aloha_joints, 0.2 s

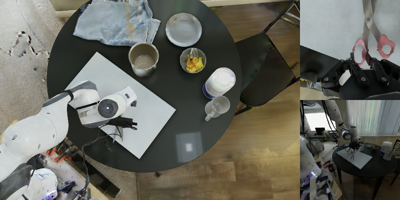R joints -9 14 2 -135 29 163 -63, 566 -66 101, 27 11 -96, -51 86 -5, 39. Camera 455 -314 1327, 15 12 -98, 63 -78 0
[-0.151, 0.250, 0.041, -2.358, 0.506, 2.839, -1.098, 0.44]

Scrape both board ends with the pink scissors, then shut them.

[-0.121, 0.138, 0.164, -2.458, 0.640, 2.889, -1.203, 0.01]
